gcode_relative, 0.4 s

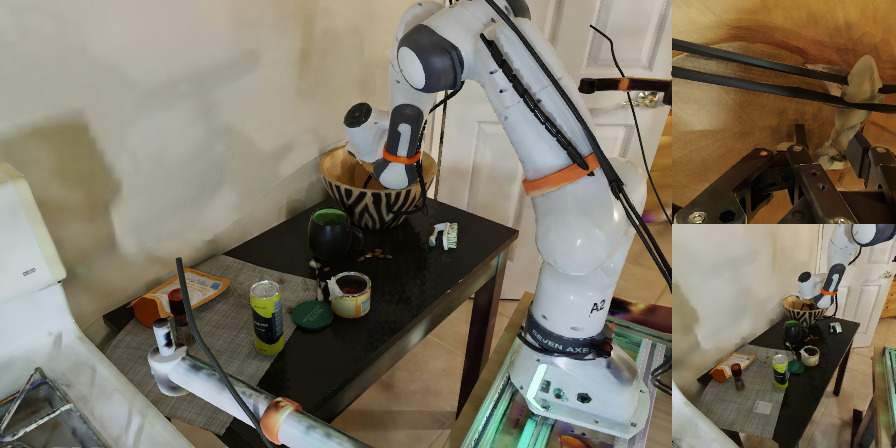R 530 -407 74, -1 -59 -81, -50 70 -51, 33. Camera -83 789 778, 48 -71 -52, -83 -56 -1

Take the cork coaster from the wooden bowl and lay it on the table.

G91 G1 X-1.2 Y2.9 Z0.3 A0.0 B0.2 C-0.1 S53.6
